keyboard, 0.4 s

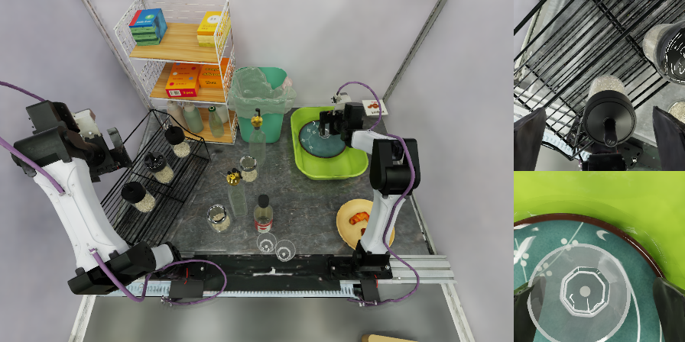R 299 794 687, -15 51 84, 98 -2 19, 84. L -401 541 324, -24 84 49, 90 0 44, 82. Camera 859, -2 86 50, 100 2 0

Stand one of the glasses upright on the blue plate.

R> d4 r12 s3 x1
